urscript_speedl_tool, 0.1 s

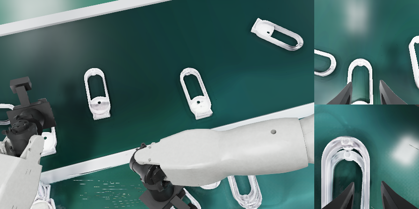R 37 967 169, 27 93 -26, -71 1 -70, 36. L -322 886 416, -19 69 70, 97 0 26, 36. Camera 1008, 0 90 43, 100 0 0

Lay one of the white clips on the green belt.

speedl(in_tool([0.006, -0.006, 0.003, 0.00, 0.01, -0.04]), a=5) # right
rq_move(255) # right
speedl(in_tool([0.003, -0.006, 0.003, 0.00, 0.00, 0.00]), a=5) # left
rq_move(153) # left
